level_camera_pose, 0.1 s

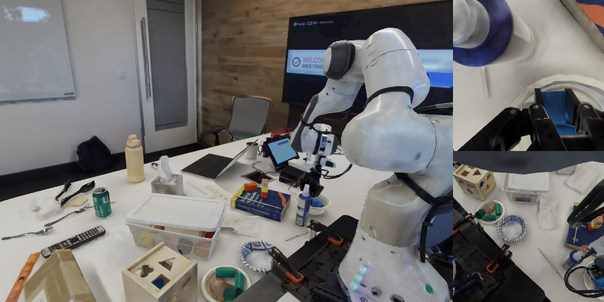R 388 594 997, -11 97 -22, -38 16 91, 28. Camera 667, 1 35 94, 100 -4 0
R597649499489597478462516591028

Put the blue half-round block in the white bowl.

R600649492480596483463509593000
